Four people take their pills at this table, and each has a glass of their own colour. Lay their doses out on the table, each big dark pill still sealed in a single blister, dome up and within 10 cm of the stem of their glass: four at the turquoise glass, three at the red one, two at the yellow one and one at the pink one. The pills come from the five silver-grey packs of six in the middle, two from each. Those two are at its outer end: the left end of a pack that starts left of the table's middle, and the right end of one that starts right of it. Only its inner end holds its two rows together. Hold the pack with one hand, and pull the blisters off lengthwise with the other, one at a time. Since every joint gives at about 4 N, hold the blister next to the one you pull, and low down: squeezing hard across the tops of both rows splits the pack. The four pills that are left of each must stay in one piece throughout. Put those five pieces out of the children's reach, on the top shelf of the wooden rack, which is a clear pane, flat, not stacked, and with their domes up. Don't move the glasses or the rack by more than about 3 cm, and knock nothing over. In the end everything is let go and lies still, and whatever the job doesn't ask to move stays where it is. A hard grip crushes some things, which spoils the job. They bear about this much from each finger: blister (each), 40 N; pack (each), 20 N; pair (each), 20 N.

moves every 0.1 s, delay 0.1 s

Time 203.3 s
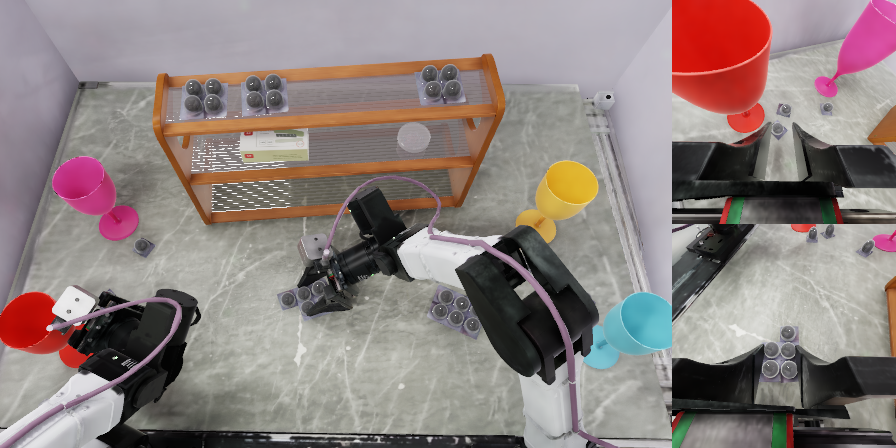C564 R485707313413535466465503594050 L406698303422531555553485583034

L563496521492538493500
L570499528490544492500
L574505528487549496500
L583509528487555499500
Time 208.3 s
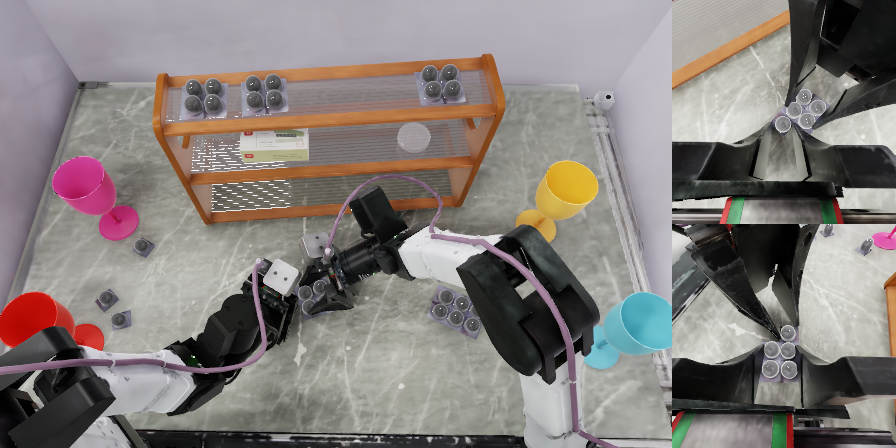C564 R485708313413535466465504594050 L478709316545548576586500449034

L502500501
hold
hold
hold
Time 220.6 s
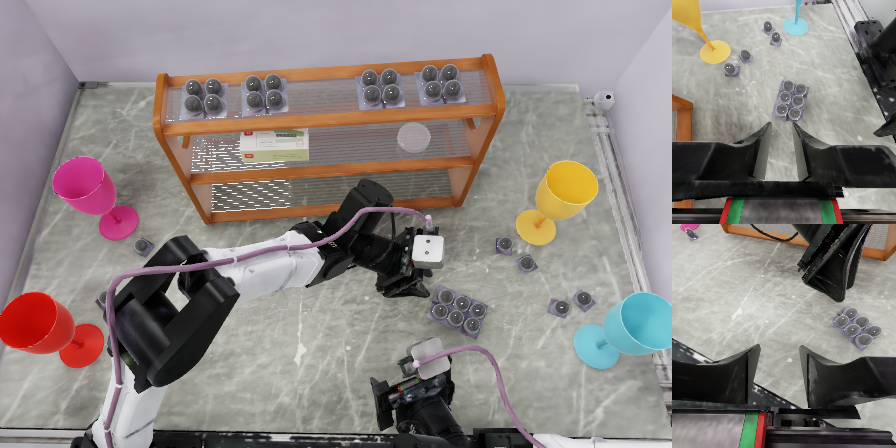C564 R521695282462543582592506539064 L542700318589540477477496403035

R503504501 L514497483501513493500
R502502500 L510493485501510494500
R502501500 L507490488501508494500
L506490490501507494500
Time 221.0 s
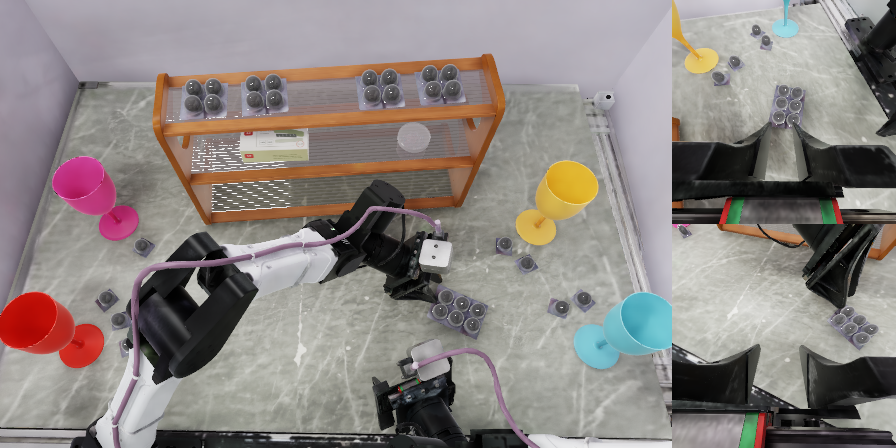C564 R521696282464542583592505538064 L544702316588539473472495404035

L506491491501507494500
L506491490501507494500
L506492492502506495500
L505493494502504496500
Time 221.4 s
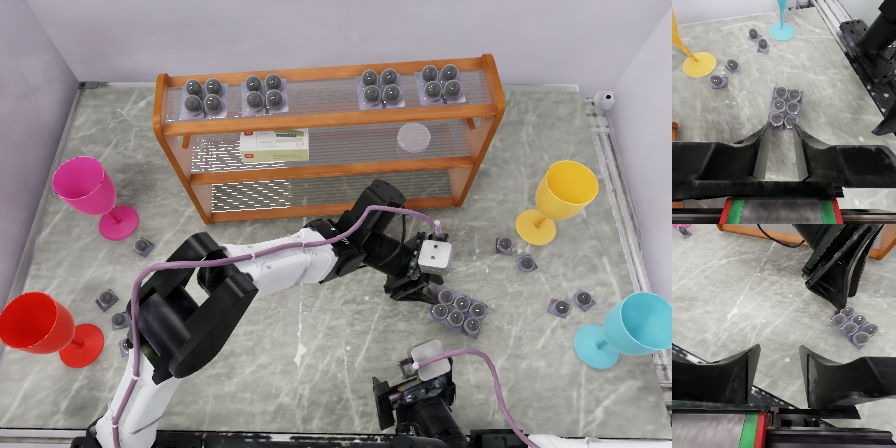C564 R522696282464542583592504538064 L544701315588537469469495405035

L504495498502503497500
L503496501
L501498502
L500500502
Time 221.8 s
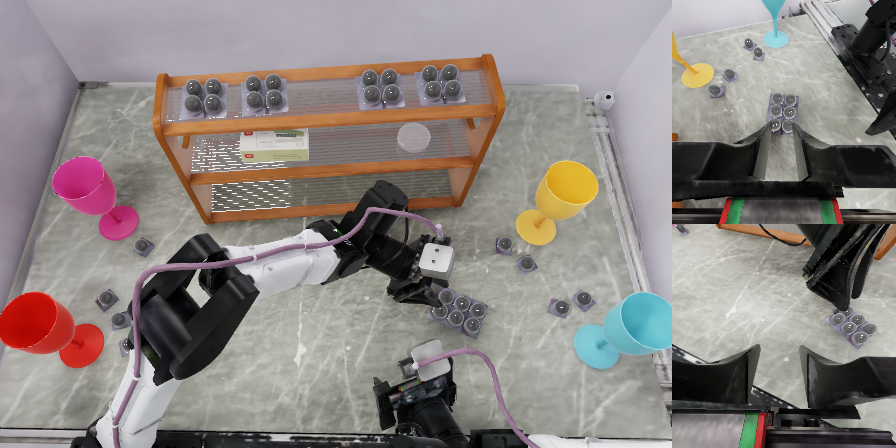C564 R522697282464543583592504538064 L545699314588535467465498406035

L499502501
L498503501
L498503501
L498503501
L498503501
L498503501
L499503501
L499503501
L506503496500503500535
L514502491501507499535
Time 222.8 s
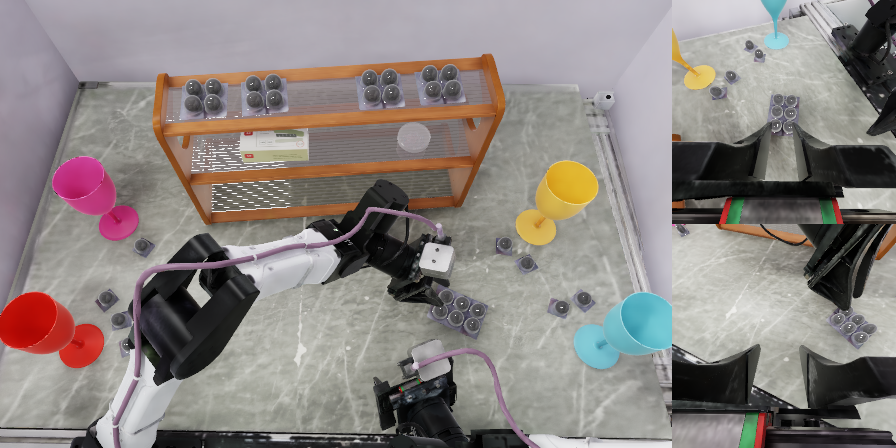C564 R522696282464543583592504538064 L546700314588535467465498406056

L522503488501509498524
L526503484501510498500
L519502483500508499500
L512506487499506500500
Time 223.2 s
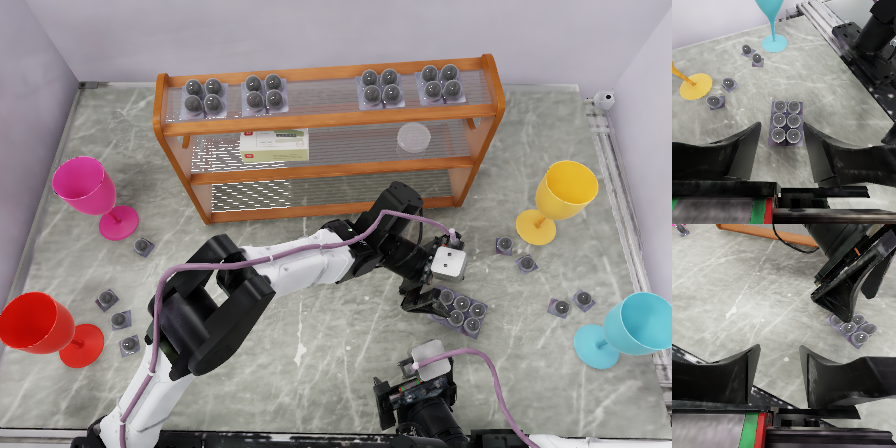C564 R522696282464543583592504538064 L552702312586534462459501409069

L506508491498503501500
L505508495498502501500
L505508495498502501500
L506506495
